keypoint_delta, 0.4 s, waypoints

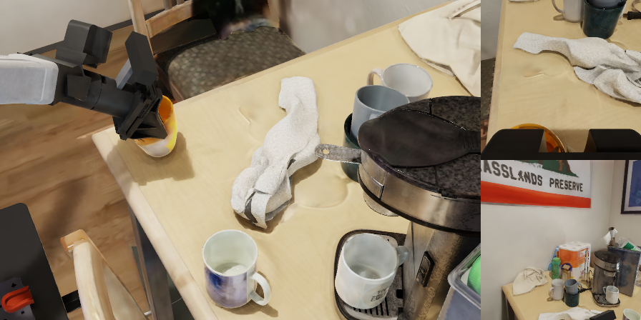R -139 728 721, 77 59 26, 29 5 -96, 9. Camera 805, 0 74 67, 100 0 0

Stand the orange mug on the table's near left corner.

R501497501489498533509502466
